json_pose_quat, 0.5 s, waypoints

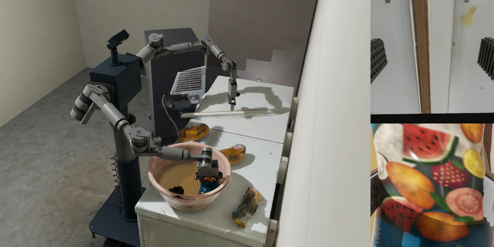R 597 -275 71, -5 40 -92, 95 31 8, 70. L 531 484 59, 1 0 -100, 40 -92 0, 79. Camera 903 -1476 1269, -28 78 -56, 94 34 0
{"right": {"position": [0.597, -0.275, 0.071], "rotation": [0.138, -0.569, -0.797, -0.149], "gripper": 0.070}, "left": {"position": [0.531, 0.484, 0.059], "rotation": [0.001, -0.979, -0.203, -0.004], "gripper": 0.079}}

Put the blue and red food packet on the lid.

{"right": {"position": [0.570, -0.275, 0.257], "rotation": [0.155, -0.594, -0.778, -0.131], "gripper": 0.028}, "left": {"gripper": 0.080}}
